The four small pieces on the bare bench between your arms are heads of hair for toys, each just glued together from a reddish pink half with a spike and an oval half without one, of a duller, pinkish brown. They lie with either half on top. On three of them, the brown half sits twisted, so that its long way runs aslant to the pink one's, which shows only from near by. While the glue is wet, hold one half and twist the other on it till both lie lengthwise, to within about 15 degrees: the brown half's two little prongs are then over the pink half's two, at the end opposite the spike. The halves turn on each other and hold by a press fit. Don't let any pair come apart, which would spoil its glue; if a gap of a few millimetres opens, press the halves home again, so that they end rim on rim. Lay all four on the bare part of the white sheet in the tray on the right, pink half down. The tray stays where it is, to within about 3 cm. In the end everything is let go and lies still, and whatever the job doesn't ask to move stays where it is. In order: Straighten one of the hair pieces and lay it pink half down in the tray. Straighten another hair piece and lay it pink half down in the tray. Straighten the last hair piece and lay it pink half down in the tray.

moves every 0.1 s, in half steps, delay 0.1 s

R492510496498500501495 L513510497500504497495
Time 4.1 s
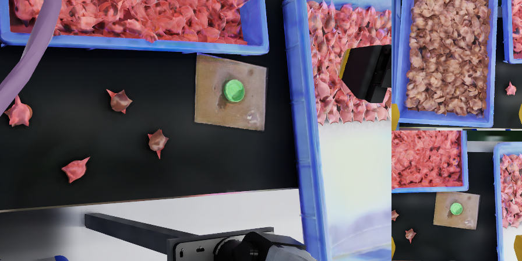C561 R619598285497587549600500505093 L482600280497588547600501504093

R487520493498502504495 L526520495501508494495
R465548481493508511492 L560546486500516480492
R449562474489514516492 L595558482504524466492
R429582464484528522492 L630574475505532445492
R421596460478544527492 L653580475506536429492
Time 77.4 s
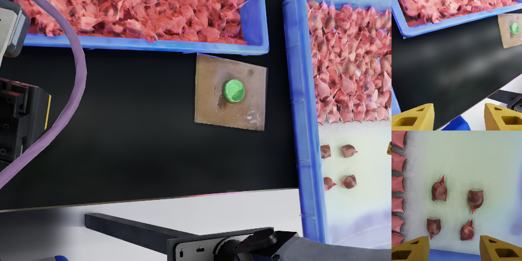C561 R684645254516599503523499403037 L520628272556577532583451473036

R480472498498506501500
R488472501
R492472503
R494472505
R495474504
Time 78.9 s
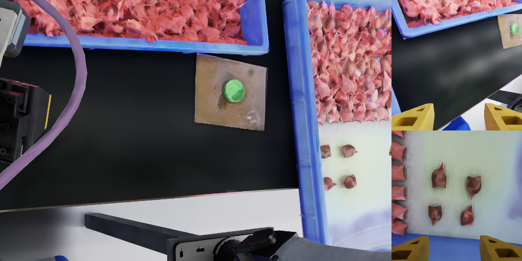C561 R681641254515599501520498402037 L520628272556577532583451473036

hold
hold
hold
hold
hold
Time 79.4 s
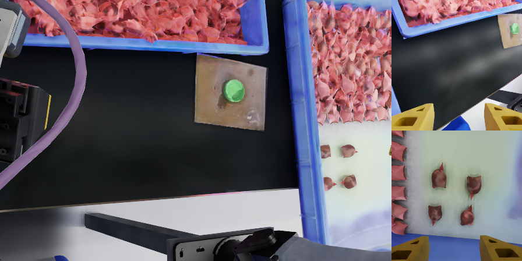C561 R681641254515599501520498402037 L520628272556577532583451473036

hold
hold
hold
hold
hold
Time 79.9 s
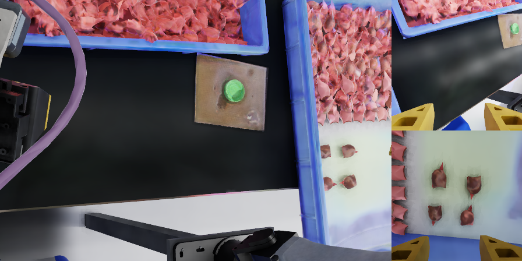C561 R681641254515599501520498402037 L520628272556577532583451473036

done
